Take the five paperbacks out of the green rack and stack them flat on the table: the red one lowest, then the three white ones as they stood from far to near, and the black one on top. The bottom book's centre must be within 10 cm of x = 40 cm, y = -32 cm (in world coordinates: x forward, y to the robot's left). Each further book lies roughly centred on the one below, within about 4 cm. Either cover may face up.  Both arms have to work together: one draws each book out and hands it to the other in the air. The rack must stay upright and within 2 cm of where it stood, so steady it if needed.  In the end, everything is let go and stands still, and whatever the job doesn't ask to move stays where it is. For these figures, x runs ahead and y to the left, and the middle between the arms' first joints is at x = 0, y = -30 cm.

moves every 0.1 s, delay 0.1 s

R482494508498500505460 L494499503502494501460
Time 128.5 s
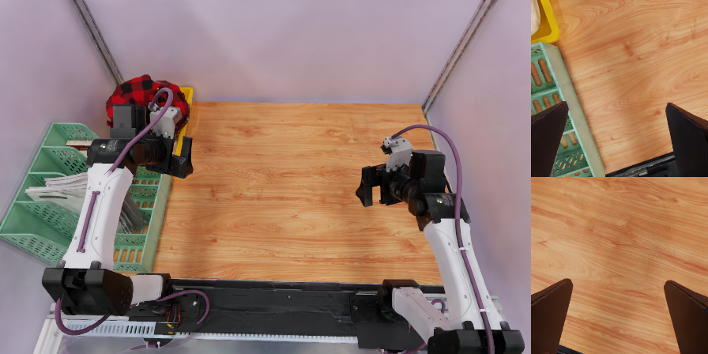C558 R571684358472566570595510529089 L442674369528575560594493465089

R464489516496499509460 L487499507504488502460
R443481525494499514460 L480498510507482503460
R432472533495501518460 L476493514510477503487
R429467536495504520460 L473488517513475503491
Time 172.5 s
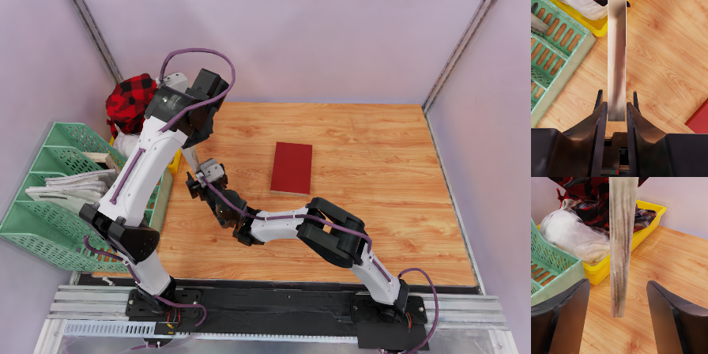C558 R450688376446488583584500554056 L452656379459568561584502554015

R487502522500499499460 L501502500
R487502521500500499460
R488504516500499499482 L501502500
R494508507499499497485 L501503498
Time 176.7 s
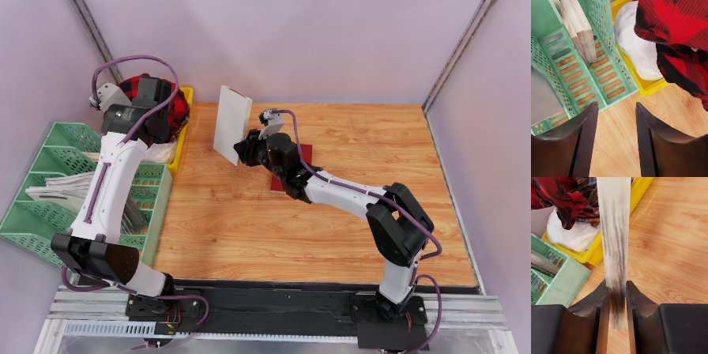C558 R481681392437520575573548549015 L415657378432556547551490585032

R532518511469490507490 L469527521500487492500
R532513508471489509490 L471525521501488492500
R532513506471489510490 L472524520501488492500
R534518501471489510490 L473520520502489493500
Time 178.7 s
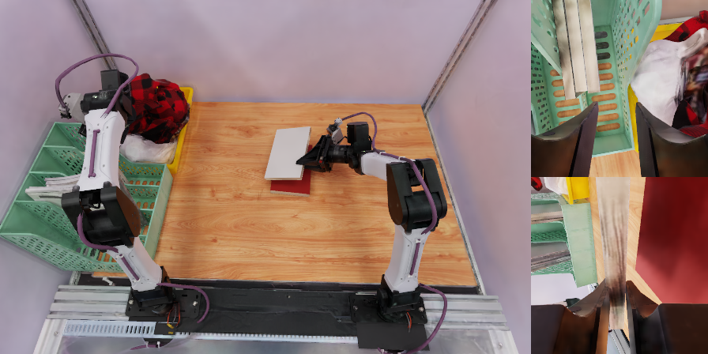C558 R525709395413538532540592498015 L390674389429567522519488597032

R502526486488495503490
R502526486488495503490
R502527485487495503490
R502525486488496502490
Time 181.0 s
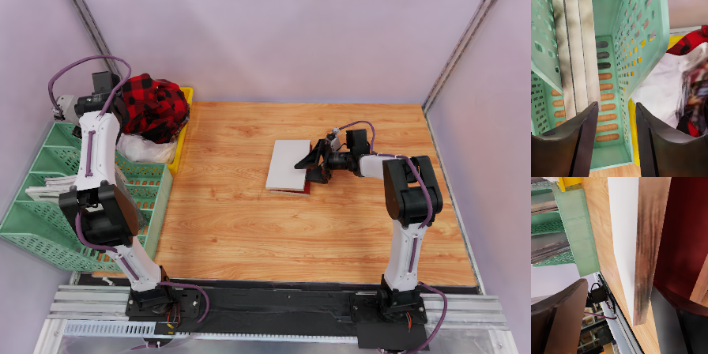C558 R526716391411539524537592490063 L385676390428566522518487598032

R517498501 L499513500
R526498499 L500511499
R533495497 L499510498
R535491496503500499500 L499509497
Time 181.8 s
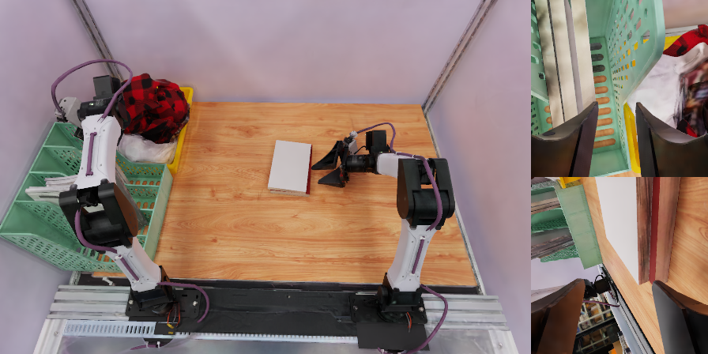C558 R540713389411539523536592484066 L384679392428565525520485597032

R503444504507498498500 L503506502506510498500
R502463502505499498500 L503506507509514498500
R502479501503499498500 L504505512512518498500
R502490502503500498500 L505506514514521498500
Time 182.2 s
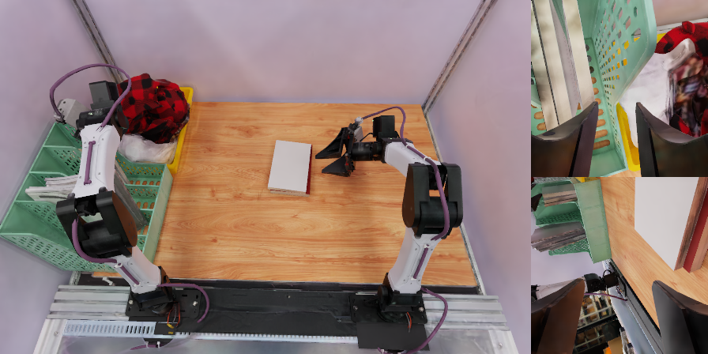C558 R540700389410538523536593488066 L385678393431562537528476593032

R502492504504500498500 L505506516515522499500
R502491506506500498500 L505506514511519499500
R502491506506500498500 L505505512508516500500
R502491506505500498500 L504501508503511500500
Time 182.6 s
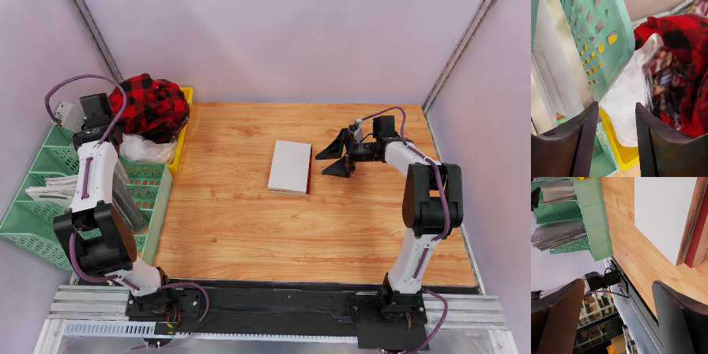C558 R540700388410538522536592487066 L385678397439556556541462583032

R502492505505501498500 L504497504501508500500
R502495503503501498500 L503491498500505500500
R502498501 L503485495500504500500
R502501502 L500487491497499505500
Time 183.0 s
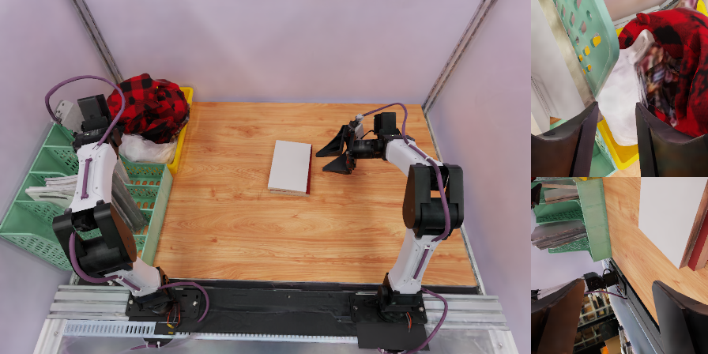C558 R540697389410538523536593491066 L386678399442556560545461580032

R501503502 L497489489494494509500
R501503501 L495493486491490513500
R500503501 L494495485489487515500
R500502501 L495500489491490512500
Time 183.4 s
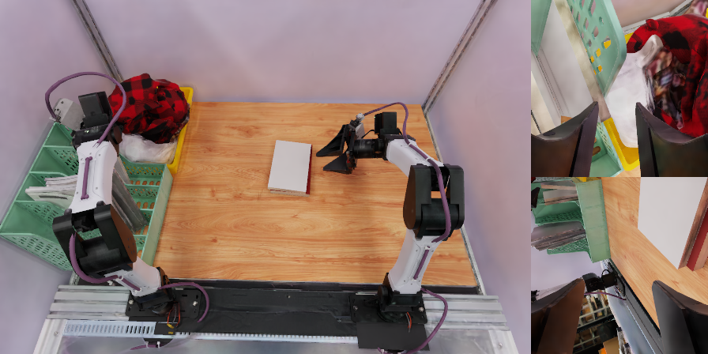C558 R541697389411538524537592491066 L385676396436555554543467584032

L494508491493493508500
L493513492496495505500
L494516495498497503500
L495522497498499502500
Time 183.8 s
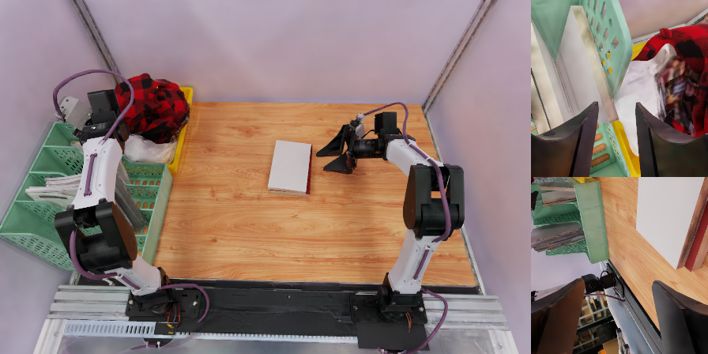C558 R541698390411539524538592491066 L384677395429553547540475588032

L496522499
L497518501
L498515501
L498513501
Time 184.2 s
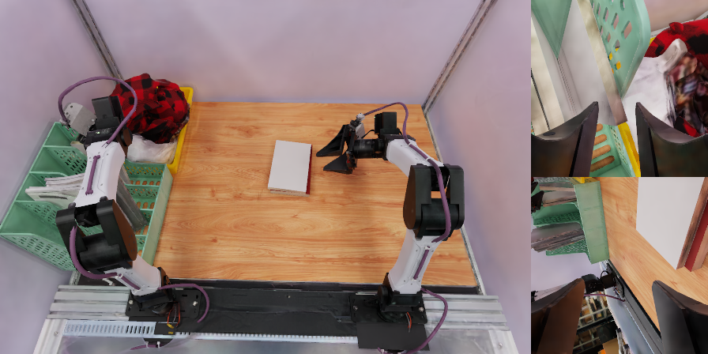C558 R541698390411539524538592491066 L384682394429553546539476589032

L498510498
L498507495
L498506492
L498504490
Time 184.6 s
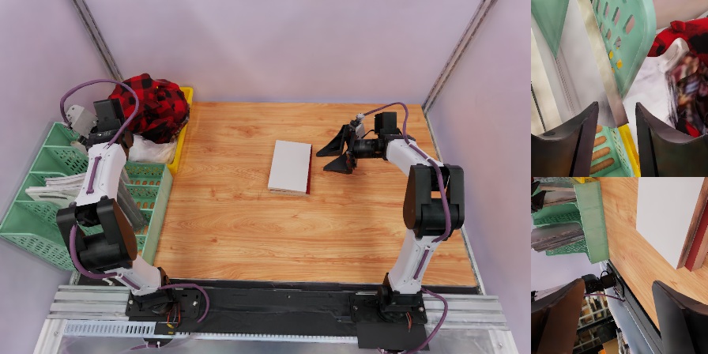C558 R541698390411539524538592491066 L384684395429553546539476589032

L497503490497496502500
L497500491495492502500
L497498492495492502500
L497498494496493502500
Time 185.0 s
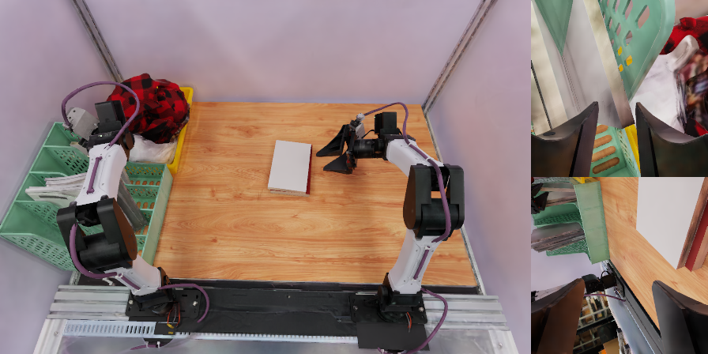C558 R541698390411539524538592490066 L383685393427554543537479590032

L499501494497496502500
L500502494498497501500
L500502495
L500501495
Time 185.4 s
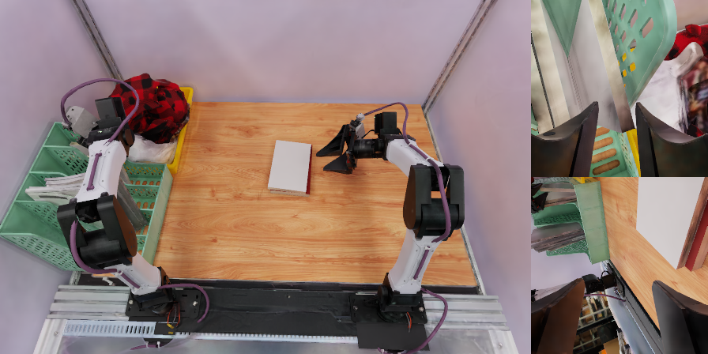C558 R541698390411539524538592490066 L382685393426554539534480592032

L500501495
L500502496
L499502496
L499501497
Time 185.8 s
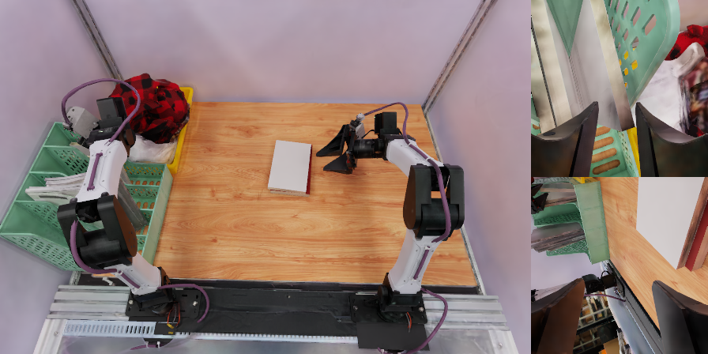C558 R541698390411539524538592490066 L383685392425554538533480592032

L499501497
L499501497
L499501497
L499501497
L499501497
L500501498
L500501498
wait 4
R500500500500500500490 L500501500500500500469
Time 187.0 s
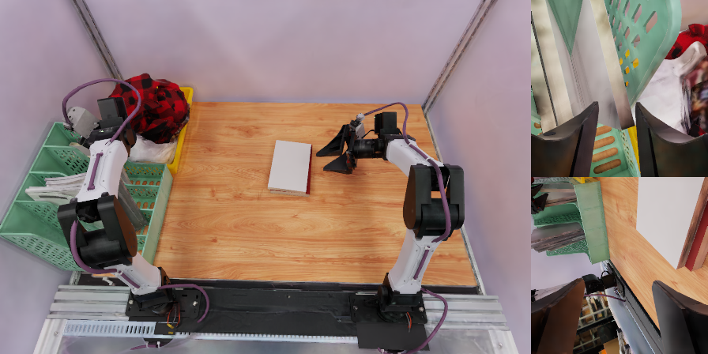C558 R541698390411539524538592490066 L383685392425554538533481593031

R500500500500500500490 L500501499500500500469
R500500500500500500492 L501500502501501500479
L502500506502502499480
L502501506502502499480
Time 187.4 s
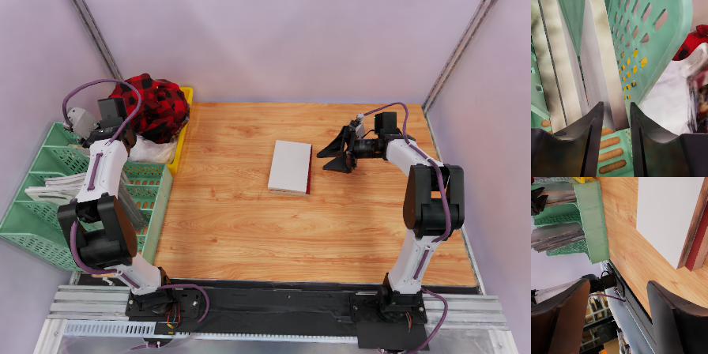C558 R541698390411539524538592490056 L382685391424554535532484593021

L502500506502502499480
L502500506502502499490
L502500506502502499490
L502499505502502499490
L502497505502502499490
R483494504507500497500 L508494505503501499490
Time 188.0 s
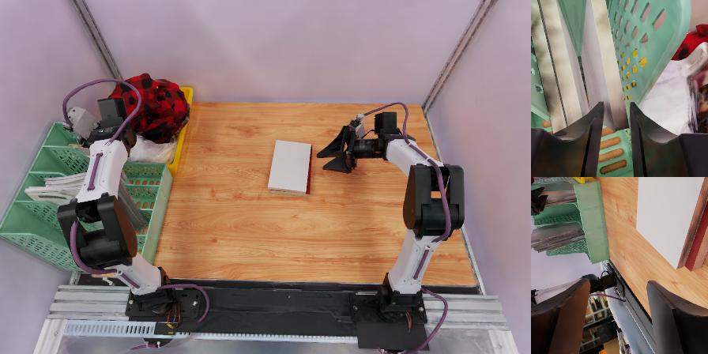C558 R541698390411539524538592490056 L382685391424554535532484593021

R466489508513500493500 L512491505503501499490
R451483513520501490500 L520487501498498499490
R441477513525502488500 L528483497493495500490
R442472516528504488500 L536477494488490501482
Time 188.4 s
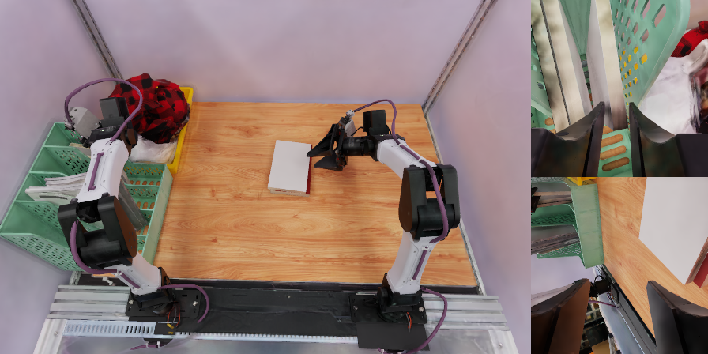C558 R531697391413542525543590499056 L384684390424555534533488594017

R447471520530507488500 L538473490485486503486
R450473521530509489500 L534463486491491504487
R450472521531510489500 L528456480497497505488
R451470518532510490500 L523450476502503505488
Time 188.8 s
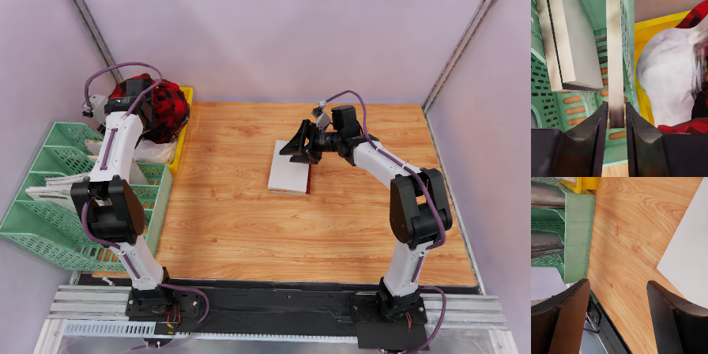C558 R512693392417545533553583519056 L396681390423561520527504596013

R453467516534510490500 L519442477505506506490
R456467510536510491500 L517435476507507507490
R460468507536511491500 L517435475507509507490
R464470499537512493500 L519440473504510507490
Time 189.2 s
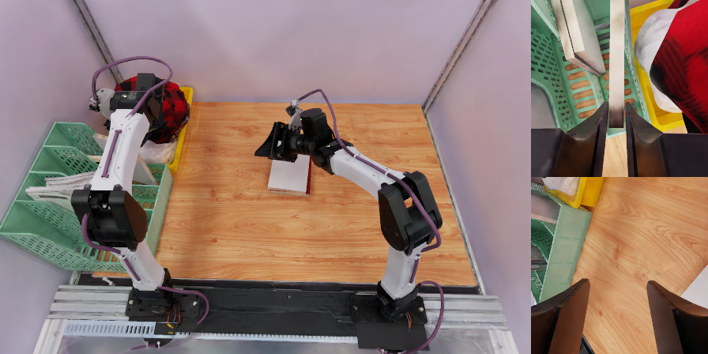C558 R495691391423544546562570536056 L405672386425561526535503594013

R469474493536512493500 L520445471502511507490
R475482486535513494500 L525452470501513506490
R478485483535513494500 L528457468500514505490
R481487480535514495500 L538463470500517503490
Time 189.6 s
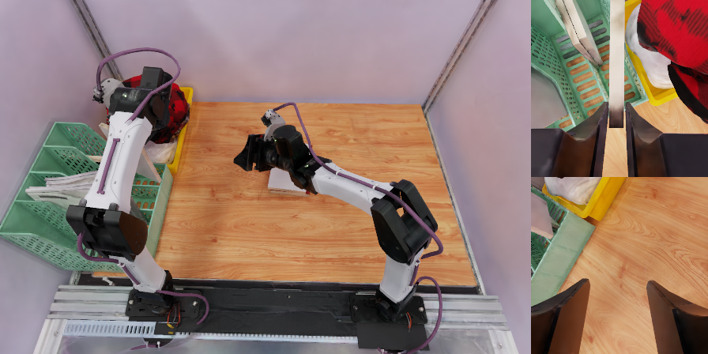C558 R481690384427536559568553551056 L414661382429559537548502588013

R483486478536515496500 L545467474500520501490
R485483477536515498500 L551475483500521499490
R487482477536516499500 L553481490499522498490
R487484479535516500500 L551489497499520497490
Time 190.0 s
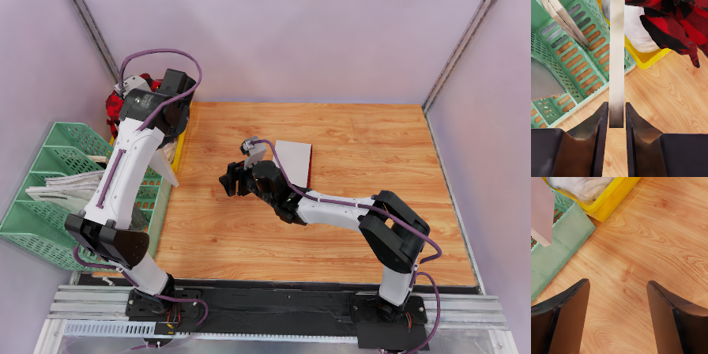C558 R471692372432524569573531561056 L431655377441562551567502574013

R486492481534517500500 L550496502497519498490
R482501489532517498500 L543504505496516499490
R480503496531517498500 L537506507496514499490
R479493517525515500500 L521500504499509500490
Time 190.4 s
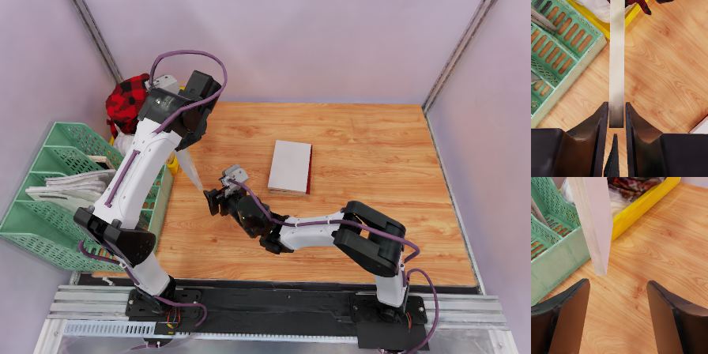C558 R461694363437504577577510563056 L448657377455568558581503559013

R476476535519513504500 L509492503502504500490
R481465544513510506500 L501487503505501500490
R488467545508508506500 L498486503505500501490
R499483533504507503500 L497486502505500501490
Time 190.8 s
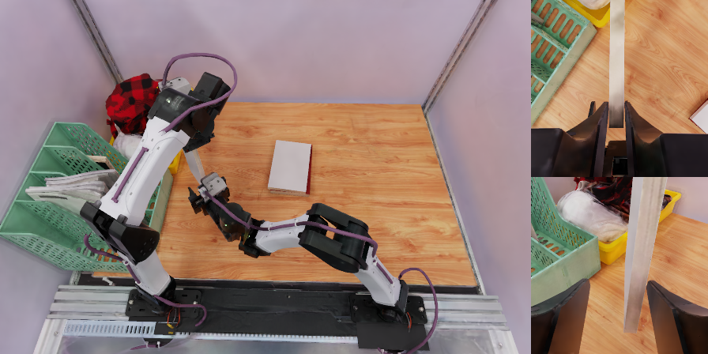C558 R450691369442490581581500559056 L453660377460571558584504554013

R503500520501505499500 L497486502506499501490
R504510507500503496500 L497487502505499501490
R503511503499502496500 L497490502504499502490
R503508502500502497500 L496492501504499502490
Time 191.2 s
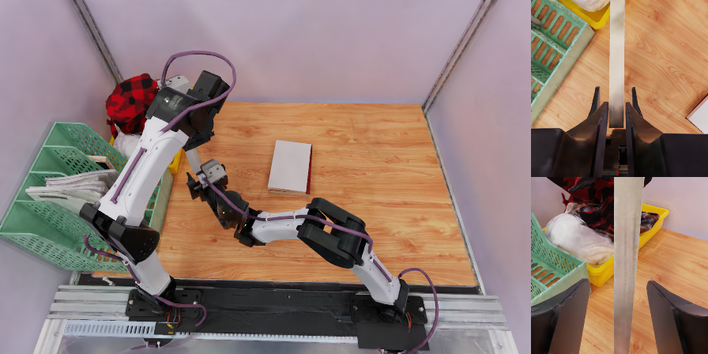C558 R450688375445486582583501555056 L453658378461570560585502553013

R503507502 L496496500502499503490
R503506502 L496499500
R503505502 L497500500
R502503502 L498500499
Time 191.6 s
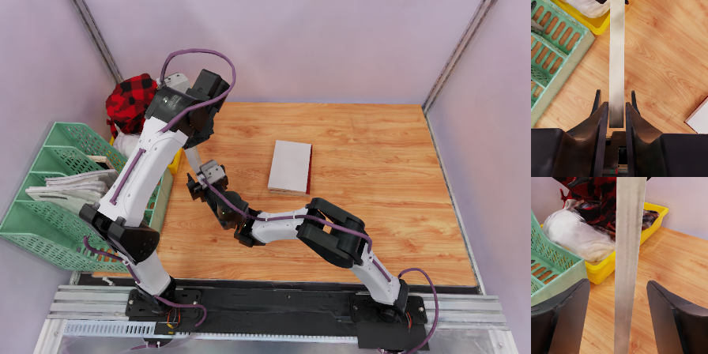C558 R450689376445487583583499555056 L452656378459568561584502554013

R502501501
R502501501
R502501501
hold
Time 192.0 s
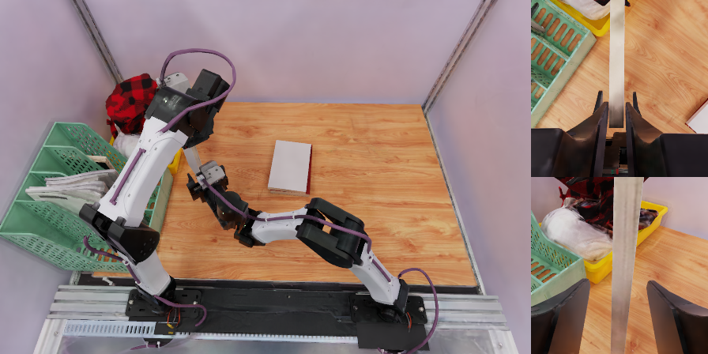C558 R450689376445487583584499555056 L452656378459568561584502554013

hold
hold
R501501500500500500460
R502500501500500500460
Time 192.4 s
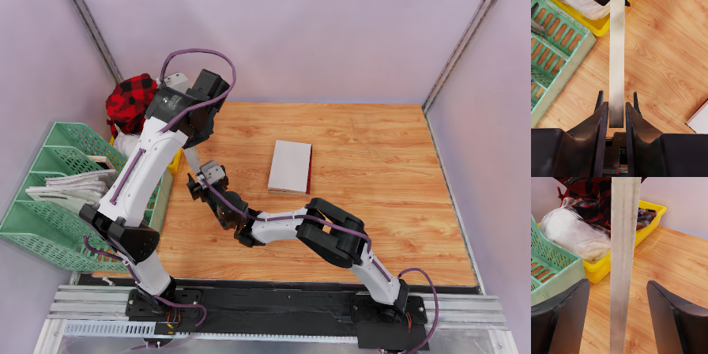C558 R450689376446487583584499555050 L452656378459568561584502554013

R502500501500500500460
R502500501500500500482
R502501501500500500487
R502500500500500500487
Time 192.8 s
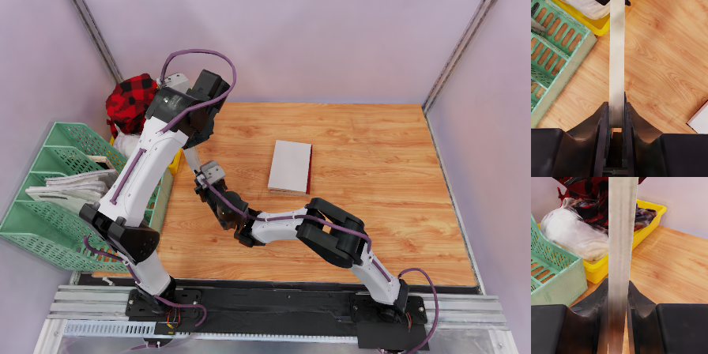C558 R450689376446487583584499555014 L452656378459568561584503554013

R502500500500500500487
hold
hold
hold
hold
